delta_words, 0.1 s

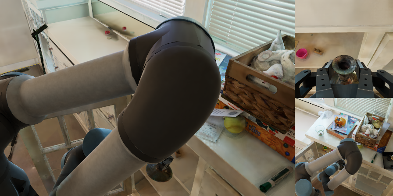R 56 608 485, 61 67 42, 57 0 -82, 37. Camera 908, 0 61 79, 100 0 0

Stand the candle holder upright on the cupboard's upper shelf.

R left 19 down 70 away 30 tipaway 1 ccw 1 tipright 1 close 37
